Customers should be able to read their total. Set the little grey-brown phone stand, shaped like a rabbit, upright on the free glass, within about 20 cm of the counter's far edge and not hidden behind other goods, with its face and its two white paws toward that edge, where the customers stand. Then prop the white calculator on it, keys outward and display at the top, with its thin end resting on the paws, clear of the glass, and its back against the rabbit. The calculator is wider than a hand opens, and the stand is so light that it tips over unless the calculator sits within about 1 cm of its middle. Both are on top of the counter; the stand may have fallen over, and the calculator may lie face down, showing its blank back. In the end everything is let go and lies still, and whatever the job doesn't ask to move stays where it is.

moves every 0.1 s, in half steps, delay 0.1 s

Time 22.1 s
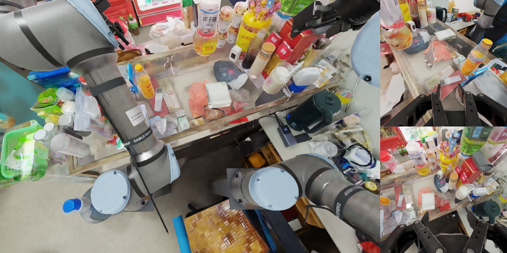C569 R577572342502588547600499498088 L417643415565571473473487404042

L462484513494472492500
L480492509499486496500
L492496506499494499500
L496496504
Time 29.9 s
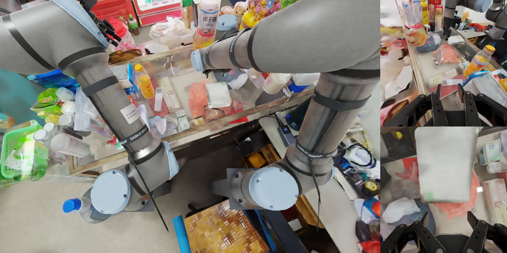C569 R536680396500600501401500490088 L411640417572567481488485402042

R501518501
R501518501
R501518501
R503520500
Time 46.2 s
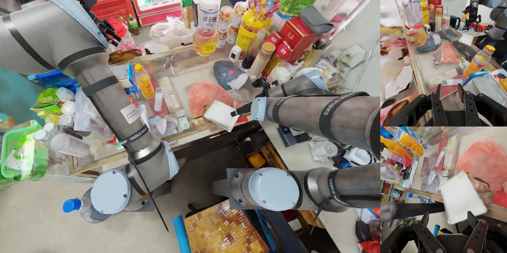C569 R552662328434575499568559544088 L411640417572567481488485402042

R522498472482542519500
R520498474485536516500
R521502473483540517500
R521504476483542520500
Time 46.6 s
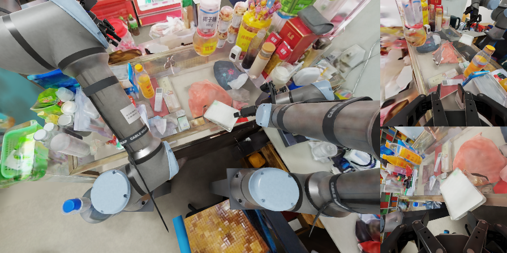C569 R555662325430571506569567528088 L411640417572567481488485402042

R517504480486536517500
R514510483486538517500
R513516484485538516500
R510518487485536516500
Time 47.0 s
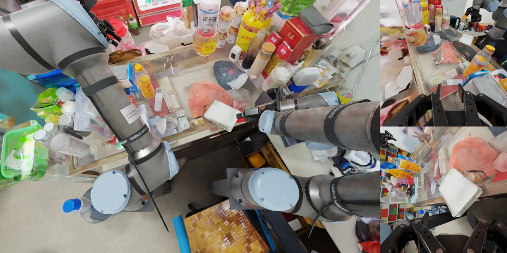C569 R557662323426566513567573513088 L411640417572567481488485402042

R508522491486532514500
R506522494487530513500
R504522496489526511500
R501522496490522510500
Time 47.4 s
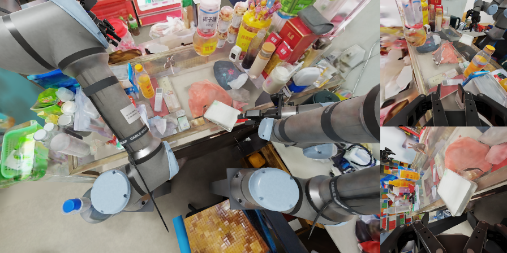C569 R558665322424562521563577498088 L411640417572567481488485402042

R500520497492520509500
R500518497493518510500
R500514497494514506500
R499514499494512506500
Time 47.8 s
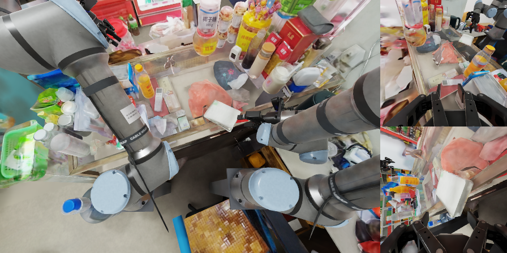C569 R558667322424560525560580490088 L411640417572567481488485402042

R499512499496510504500
R500512500496510504500
R500512500496510504500
R500512500496510504500
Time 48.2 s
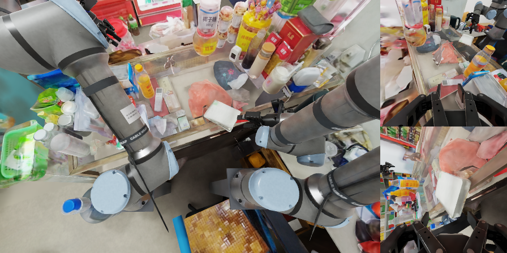C569 R558668322424559527558580487088 L411640417572567481488485402042

R500510500496508504500
R499510499496508504500
R500508497496508504500
R500508497497508503500
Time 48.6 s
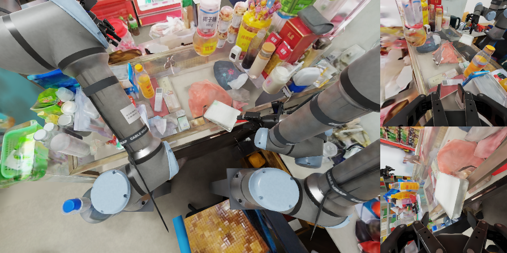C569 R558670322424558529556581483088 L411640417572567481488485402042

R500508497497508503500
R499510499497508503500
R499510499497508503500
R500510500496508504500
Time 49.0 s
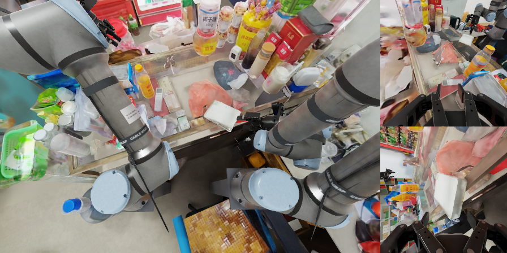C569 R558671322424558531554582481088 L411640417572567481488485402042

R500508500496506504500
R500508500497506503500
R499506499
R499504499
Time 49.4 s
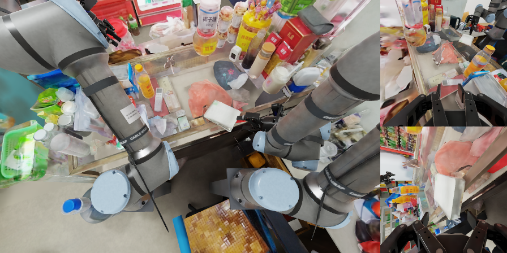C569 R558671322424557532553582478088 L411640417572567481488485402042

hold
hold
hold
hold
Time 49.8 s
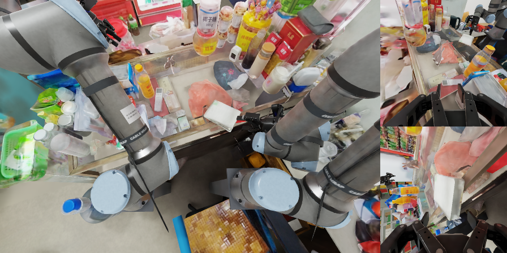C569 R558672322425557533552582478088 L411640417572567481488485402042

hold
hold
hold
R494510500501498504490
R489520500503498508490
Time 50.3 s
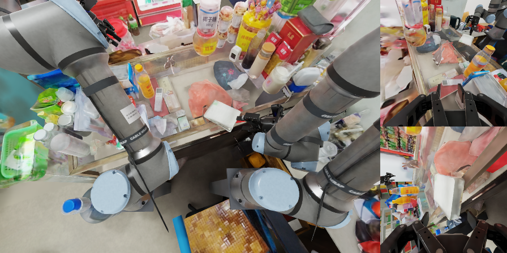C569 R558672322425557533552582477088 L411640417572567481488485402042

R483530503504498513490
R483530503506498514490
R480530506506498511500
R476530507506498508500
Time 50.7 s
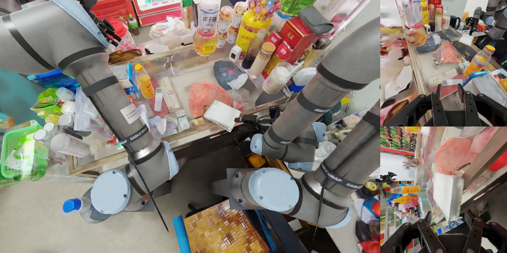C569 R556675322422553533549585479078 L411640417572567481488485402042

R475528509503498506500
R470528510
R468528513
R469524512
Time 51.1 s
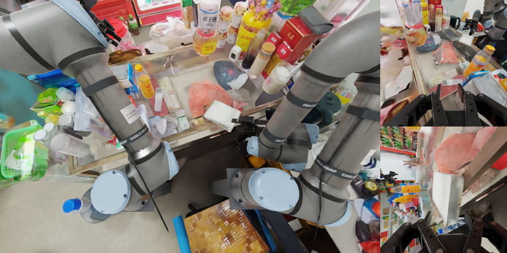C569 R553679323420551533547586481078 L411640417572567481488485402042

R468526513
R466526514
R469524514
R477518512
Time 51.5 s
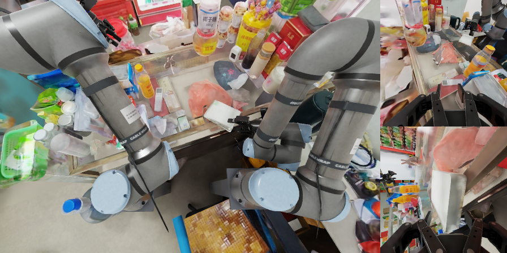C569 R549682324420550533546586481078 L411640417572567481488485402042

R486512509
R493506504501502501460
R497502503501500501460
R499502501500500500460
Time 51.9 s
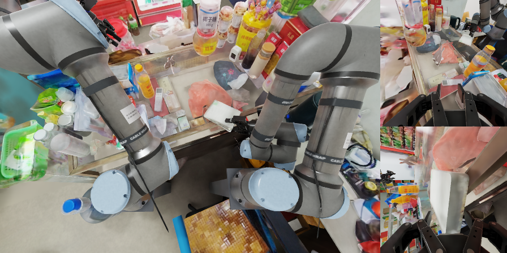C569 R547683325420550533546586481078 L411640417572567481488485402042

hold
R499500501500500500460
R500500500500500500460
R501500501500500500460
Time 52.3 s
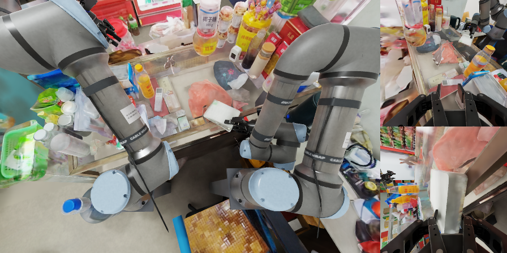C569 R547683325420550533546587481048 L411640417572567481488485402042

R501500501500500500460
R501500501500500500460
hold
hold
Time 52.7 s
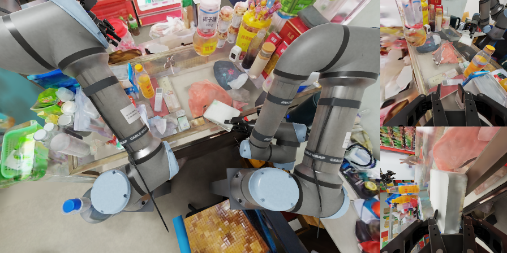C569 R547683325420550533546587481048 L411640417572567481488485402042

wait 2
R497454503
R490408504
R485366507
R479338507500502500460
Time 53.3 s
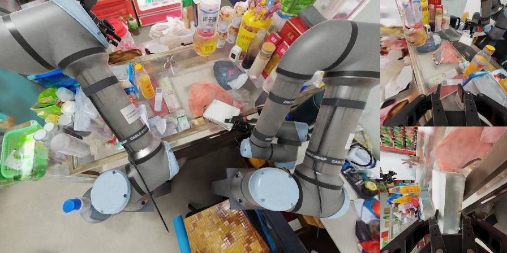C569 R546679326420550533546587481043 L411640417572567481488485402042

R473326513504496493460
R472320517508492489464
R478362514508492489466
R475362520513488484466
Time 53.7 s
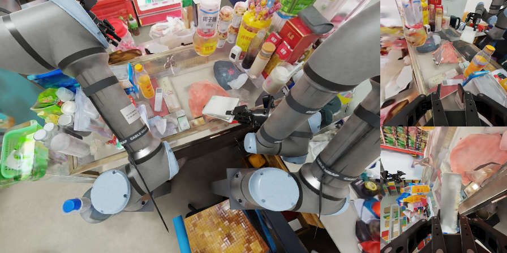C569 R544659328420551532548586483035 L411640417572567481488485402042

R472360526515484479466
R469346534520480474490
R466334540524476470490
R465326541525474469490
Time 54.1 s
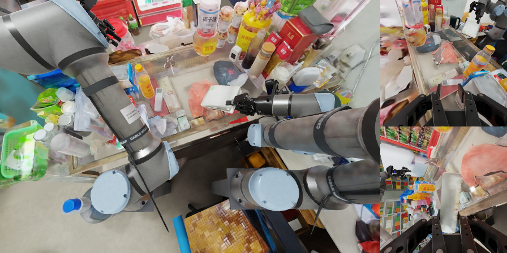C569 R540640333423556530557582492035 L411640417572567481488485402042

R473364530518480476490
R473362530518480476490
R482400519514486483490
R487430513510490487490
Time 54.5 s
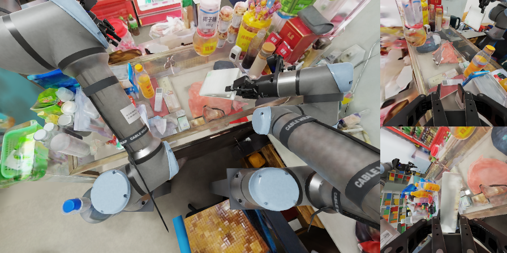C569 R536623337427562528566575504035 L411640417572567481488485402042

R493458507507494493490
R497478503
R499490501
R500496500
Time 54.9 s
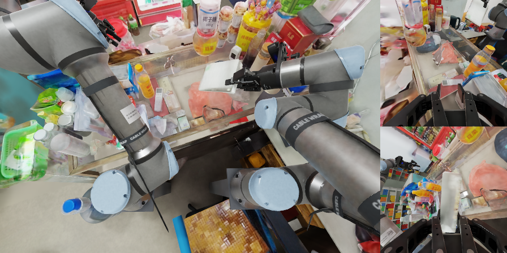C569 R535618338428563528568573508035 L411640417572567481488485402042

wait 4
R500502503
R500502511503496494490
R496502524508492489490
R492504543515484481490
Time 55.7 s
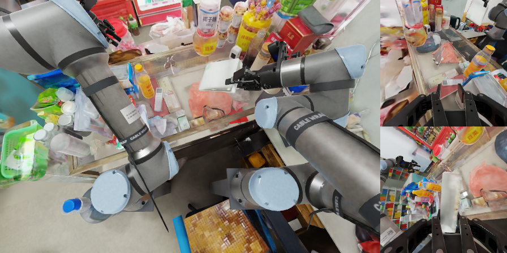C569 R535617338428564528568573509035 L411640417572567481488485402042

R486504560521476473490
R481506577527470467490
R477508592532462459490
R468508606536454454490
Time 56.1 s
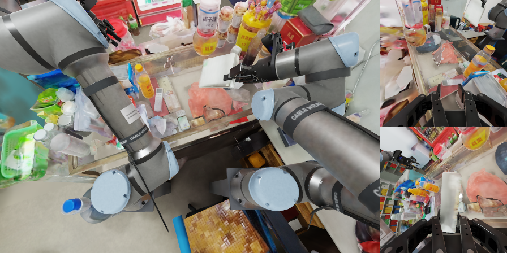C569 R534618345433568528574564521035 L411640417572567481488485402042

R462510619541446447490
R453510628543440442490
R445510636545432437490
R435510641547426434490
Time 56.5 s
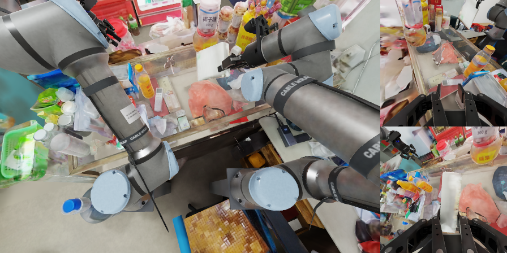C569 R529619360444579527578538550035 L411640417572567481488485402042

R426510644547420432490
R418510644547416429490
R409510641546414427490
R399508637543412427490
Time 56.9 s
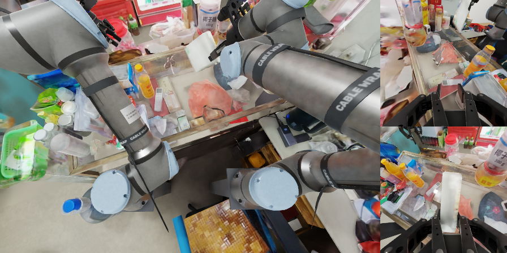C569 R522620376457586527565509575035 L411640417572567481488485402042

R394506631540410427490
R388504623537410428490
R385504614536412429490
R384502604533416432490
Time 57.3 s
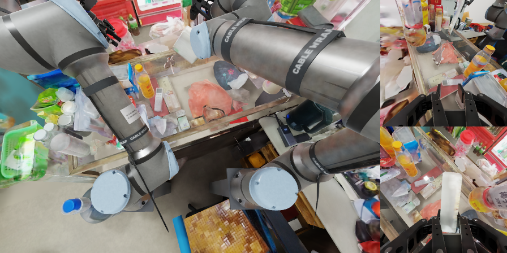C569 R510621392474592530532479592035 L411640417572567481488485402042

R385500594529420436490
R388500583526426439490
R395498570521432445490
R404498560518440450490
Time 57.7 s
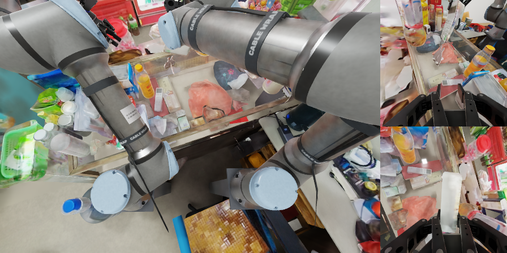C569 R496620404488593536491463592035 L411640417572567481488485402042

R417498547514450457490
R432498537511460466490
R451500525508470474490
R468500516505482483490
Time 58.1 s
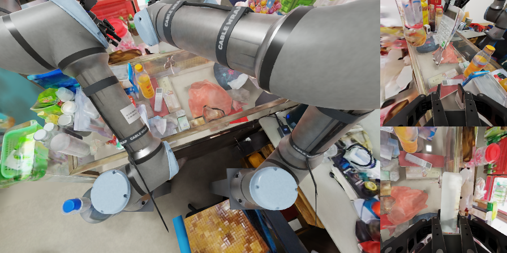C569 R485620410497591541462461584035 L411640417572567481488485402042

R483502509504490490490
R490502504501494496490
R496502501
R497502500
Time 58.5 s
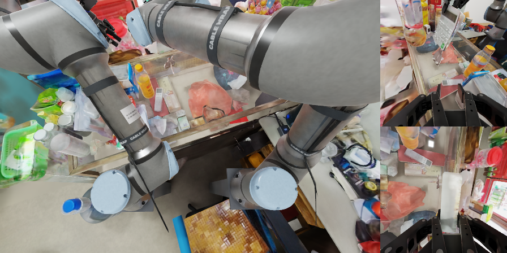C569 R483620411499591542457462582035 L411640417572567481488485402042

R499502501
hold
hold
hold
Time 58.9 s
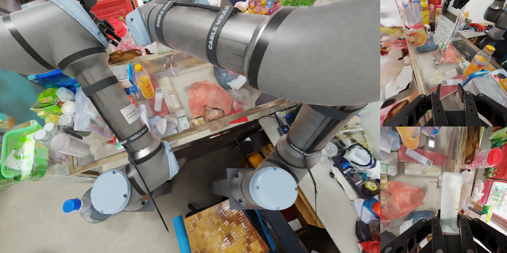C569 R483620411499591542457462582035 L411640417572567481488485402042

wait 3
R501508501
R500516503
R499524504
R499530504499498499490
R499532504
R499532504
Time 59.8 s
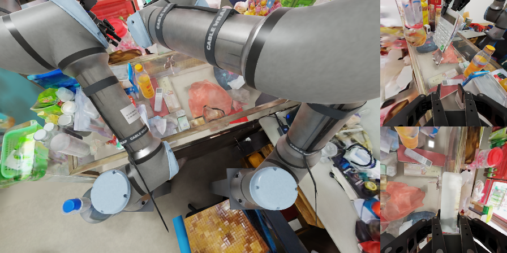C569 R482622412499591542457462582035 L411640417572567481488485402042

R499534504497498500490
R499534504
R499534504497496500490
R499534504
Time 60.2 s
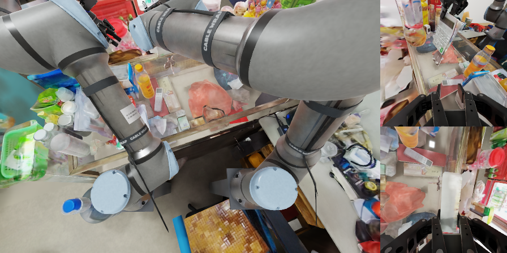C569 R482626413498591541456462582035 L411640417572567481488485402042

R499534504
R499534504
R499534504497498500490
R497534506
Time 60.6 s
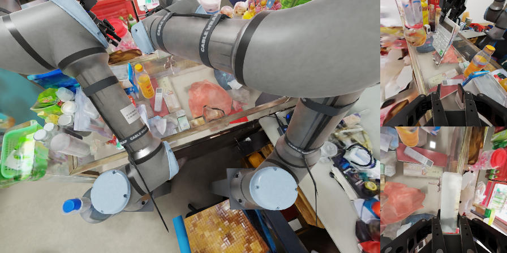C569 R482630414498591541455463581035 L411640417572567481488485402042

R497534506
R497534506497496500490
R499534504
R499536504
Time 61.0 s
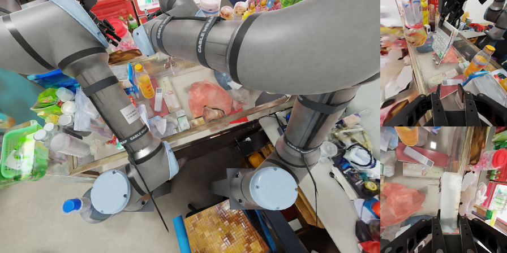C569 R481634414497592540455463581035 L411640417572567481488485402042

R499536504
R499534504
R499532504497498500490
R499530504
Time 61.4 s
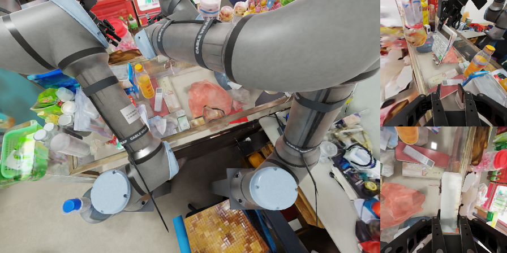C569 R481637415497592539454464581035 L411640417572567481488485402042

R499528504
R499526504
R499522504
R499520501500498500490
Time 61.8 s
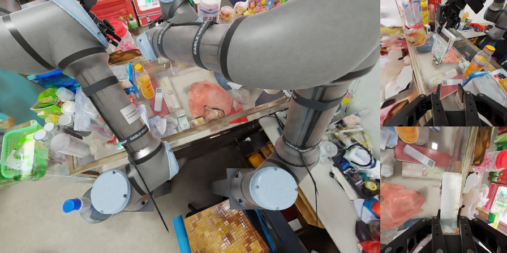C569 R481641416496592538454464581035 L411640417572567481488485402042

R499518501
R500518500
R500516500
R500514500
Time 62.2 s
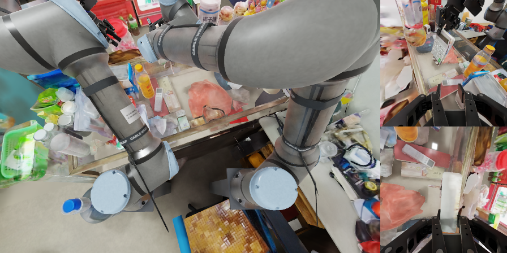C569 R481643416496592538453464581035 L411640417572567481488485402042

R500514500
R500512500
R500512500
R500510500
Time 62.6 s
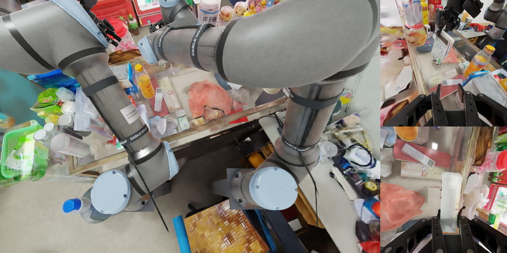C569 R481644416496592538453464581035 L411640417572567481488485402042

R500510500
R500508500
R500510500
R500510500
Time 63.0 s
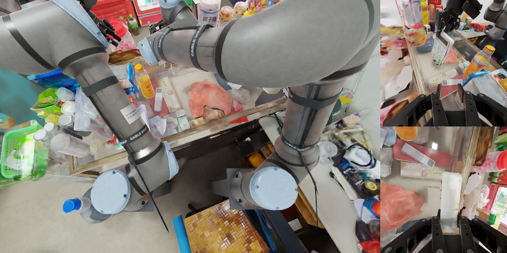C569 R481645416496592538453464581035 L411640417572567481488485402042

R500510500
R500508500
R500508500
R500508500
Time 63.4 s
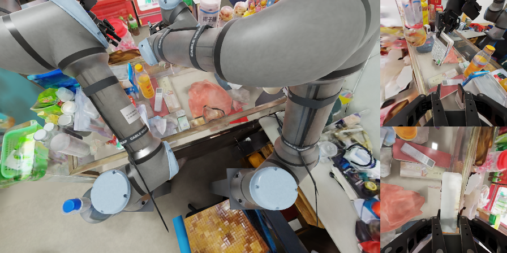C569 R480646416496592538453464581035 L411640417572567481488485402042

R500510500
R501508499
R501508499
R501506499
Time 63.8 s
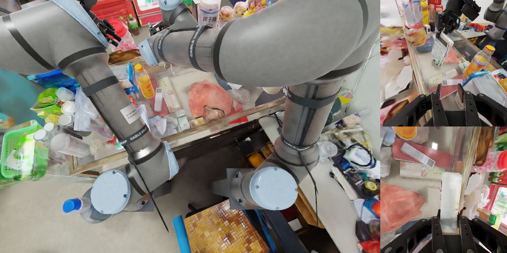C569 R480647417496592538453464581035 L411640417572567481488485402042

R501504499
hold
hold
R500502497499498499540
R500502500499498499540
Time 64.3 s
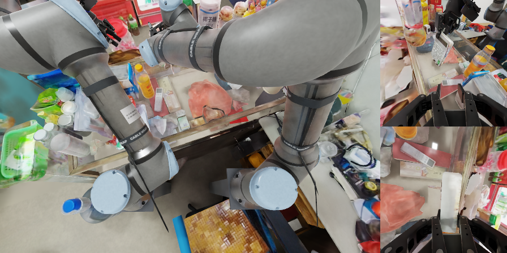C569 R481647417496592538453464581035 L411640417572567481488485402042

R500502500499498501540
R500500500499500501540
R500498500500500500538
R500498500500500500524
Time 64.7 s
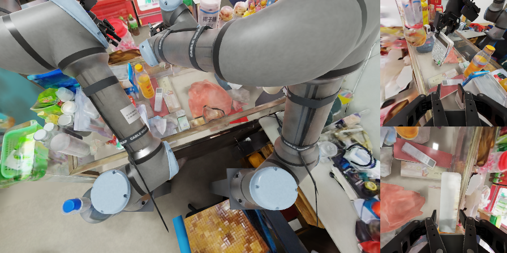C569 R481647416496593538452465581063 L411640417572567481488485402042

R500498500500500500510
R500498500500500500506
hold
hold
